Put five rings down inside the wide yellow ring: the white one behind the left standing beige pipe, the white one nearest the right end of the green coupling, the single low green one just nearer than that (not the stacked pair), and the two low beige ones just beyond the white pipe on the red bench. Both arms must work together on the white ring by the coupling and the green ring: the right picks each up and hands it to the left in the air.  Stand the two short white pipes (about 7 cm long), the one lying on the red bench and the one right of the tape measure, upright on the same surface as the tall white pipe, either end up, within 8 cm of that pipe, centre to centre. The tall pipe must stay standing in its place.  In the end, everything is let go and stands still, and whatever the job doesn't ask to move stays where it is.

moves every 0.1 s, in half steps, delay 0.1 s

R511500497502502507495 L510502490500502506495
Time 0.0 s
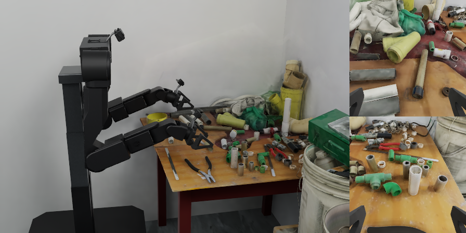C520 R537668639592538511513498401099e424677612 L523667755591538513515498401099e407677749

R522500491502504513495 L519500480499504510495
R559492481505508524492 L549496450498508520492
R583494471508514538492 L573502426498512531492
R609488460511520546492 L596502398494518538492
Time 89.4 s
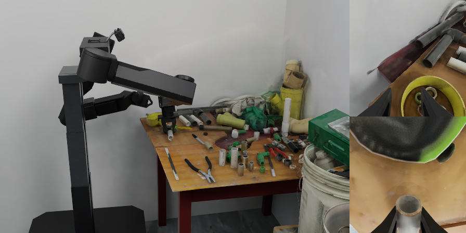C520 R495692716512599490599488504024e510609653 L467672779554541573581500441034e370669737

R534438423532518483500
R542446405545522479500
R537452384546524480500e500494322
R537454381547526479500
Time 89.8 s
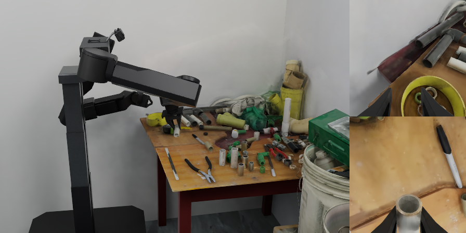C520 R505681702528595512595475484024e513605630 L467672779554541573581500441034e370669737

R532462384546524480500
R526474379545526482500
R532476379543530480500
R537474381546530480500
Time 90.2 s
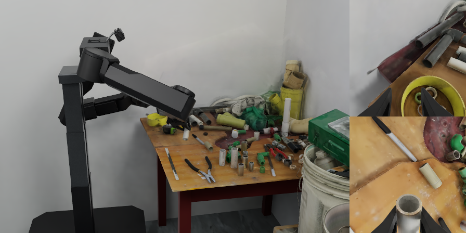C520 R516673680549579536584468456024e505606596 L467672779554541573581500441034e370669737

R543472387549530477500e391528353
R550476380546532477500e386522371
R551482378545534476500
R560484375545536476500
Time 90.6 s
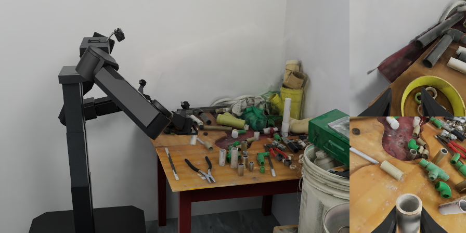C520 R524668659569553550569475432024e486611569 L467672779554541573581500441034e370669737

R565488372543536475500
R567494365542536476500
R576498382536532479500
R583504397529530481500
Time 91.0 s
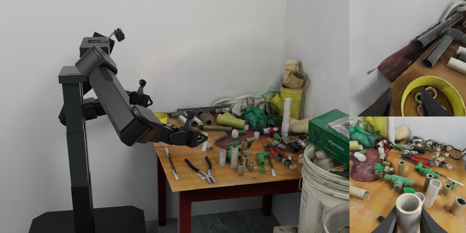C520 R534665638585522547550494413024e471612558 L467672779554541573581500441034e370669737

R599522450517520485500e503544517
R607546494503512494500e530562542
R577554523503506497500
R542550517
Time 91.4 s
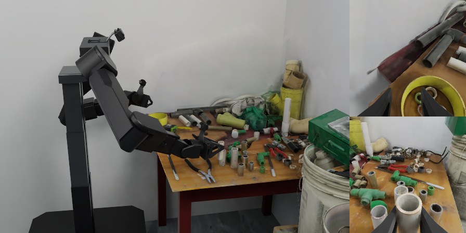C520 R550671630591512540540500408024e471618560 L467672779554541573581500441034e370669737

R522534494
R514530485
R504516501
R502506510
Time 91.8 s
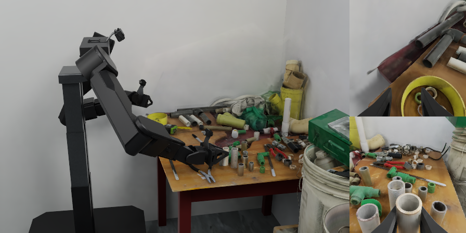C520 R553677630592511538538499408024e473623564 L467672779554541573581500441034e370669737

R503502508
R504500507
R504500507
R504500507
R503500506
hold
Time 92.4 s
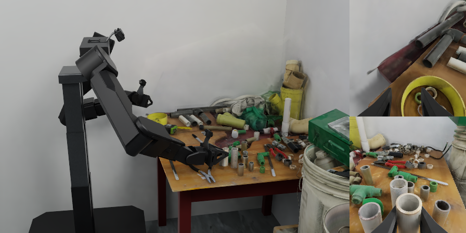C520 R553678631592511538538500408024e474624564 L467672779554541573581500441034e370669737

hold
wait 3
R500502500
R499506499
R496516499
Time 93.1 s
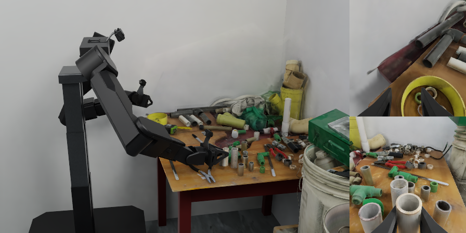C520 R554678631592511538538500408024e474624565 L467672779554541573581500441034e370669737

R493526499
R493530499
R494526497
R496520496
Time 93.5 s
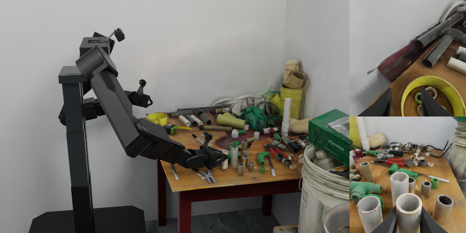C520 R553681631592510538538500408024e474626566 L467672779554541573581500441034e370669737

R496520499
R494516500
R494514503
R494510500
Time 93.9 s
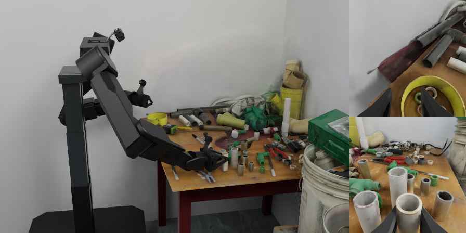C520 R553683630592510538538500407024e474627566 L467672779554541573581500441034e370669737

R494508500
R494508500501498501525
R494508500501498501525
R497508497499500501516
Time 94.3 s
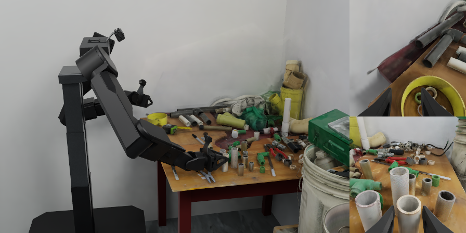C520 R553683631592510539539501408039e474628566 L467672779554541573581500441034e370669737

R497506500
hold
hold
hold
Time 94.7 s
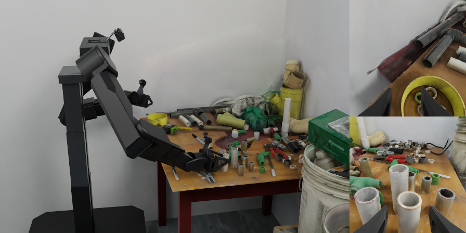C520 R553684631592510539539500408047e474628566 L467672779554541573581500441034e370669737

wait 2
R491498497
R484496493
R463484484
R445470476
R431446463
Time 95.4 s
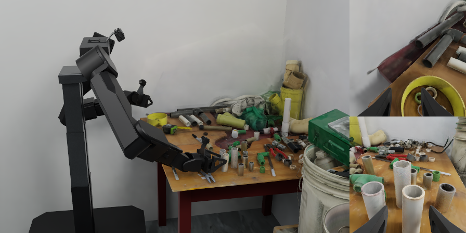C520 R549684630592511538538501408047e472627565 L467672779554541573581500441034e370669737

R427430461
R441434478
R459450489e465466467
R481470496e478486482
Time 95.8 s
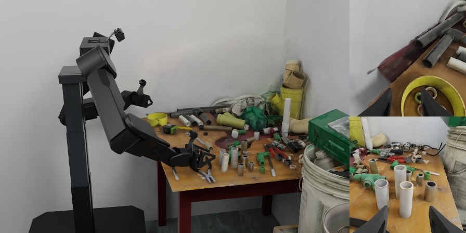C520 R537675624592511538539500408047e465619556 L467672779554541573581500441034e370669737

R493478496
R505480491
R505480491
R504480490
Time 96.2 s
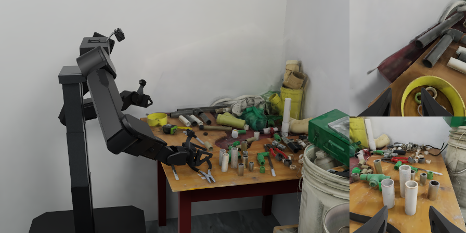C520 R535675624591512539539501408047e463619555 L467672779554541573581500441034e370669737

R504480490
R504486493
R501492499
R501494501
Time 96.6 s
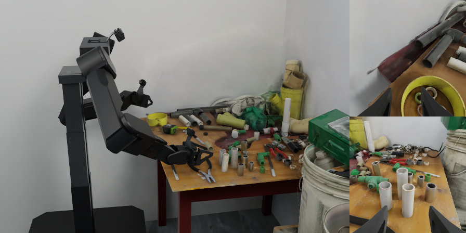C520 R535673623592511539539500408047e462618555 L467672779554541573581500441034e370669737

R501496501
hold
hold
hold
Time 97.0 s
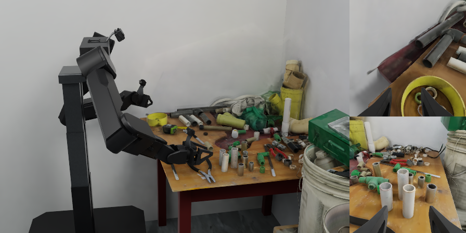C520 R535672623592510539539501408047e462618555 L467672779554541573581500441034e370669737

hold
hold
hold
hold
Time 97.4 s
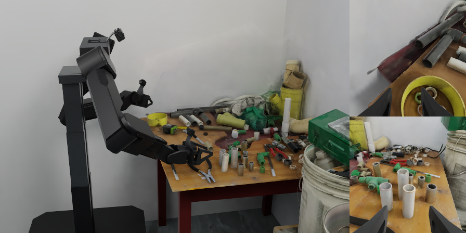C520 R535672623592510539539500408047e462618555 L467672779554541573581500441034e370669737

hold
hold
hold
hold
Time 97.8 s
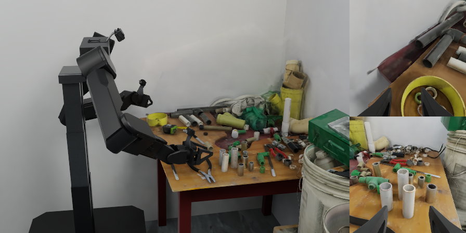C520 R535672623592510539539500408047e462618555 L467672779554541573581500441034e370669737

hold
hold
hold
hold
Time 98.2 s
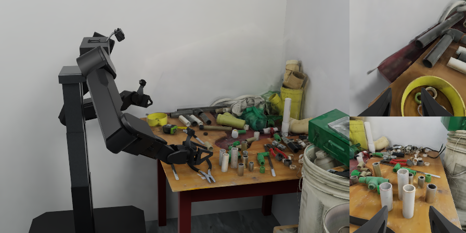C520 R535672623592510539539500408047e462618555 L467672779554541573581500441034e370669737

done
